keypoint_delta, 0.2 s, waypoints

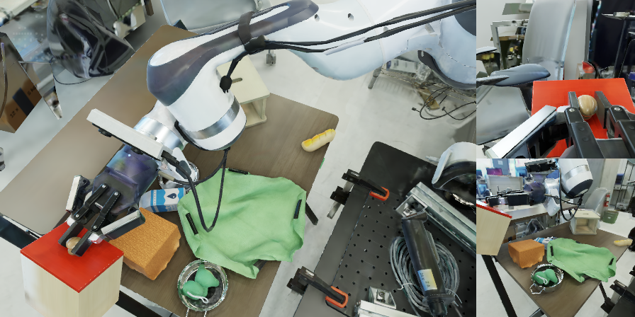R -242 495 173, -51 8 -86, -86 0 51, 24. Camera 730, 0 84 55, 100 0 0

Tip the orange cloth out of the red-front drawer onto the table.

R506411489499574524539575499
